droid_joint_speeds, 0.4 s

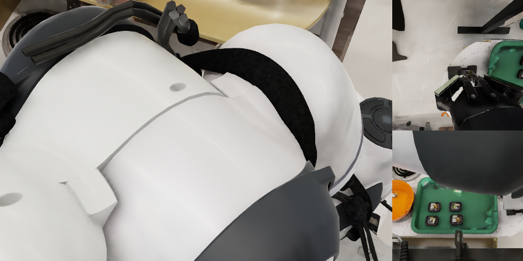R joints -25 57 -2 -104 5 161 -35, 530 -269 28, -1 1 -100, -7 100 1, 17. Camera 153 -209 954, 44 18 -88, 38 -93 0

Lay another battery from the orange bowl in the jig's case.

[-0.02, 0.00, 0.02, 0.00, -0.04, 0.00, 0.02, 0.92]
